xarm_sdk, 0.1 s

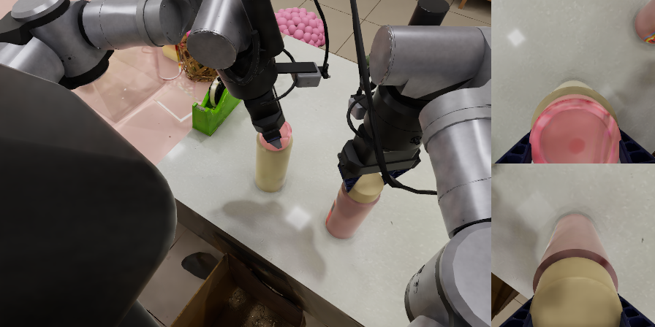R 483 -117 186, 3 4 -100, 80 -61 0, 61. L 466 79 189, 30 -23 -93, -60 -80 0, 63. Camera 110 -165 716, 41 38 -83, 68 -74 0
right.set_servo_cartesian([483.0, -117.1, 185.6, -179.9, -3.1, 52.7])
right.set_gripper_position(501)
left.set_servo_cartesian([466.3, 79.1, 188.7, 179.7, -22.0, -37.1])
left.set_gripper_position(517)

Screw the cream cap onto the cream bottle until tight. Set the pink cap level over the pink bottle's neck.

right.set_servo_cartesian([483.0, -118.6, 195.6, -180.0, -3.0, 52.6])
right.set_gripper_position(170)
left.set_servo_cartesian([465.8, 79.6, 198.5, 179.7, -22.0, -37.0])
left.set_gripper_position(185)
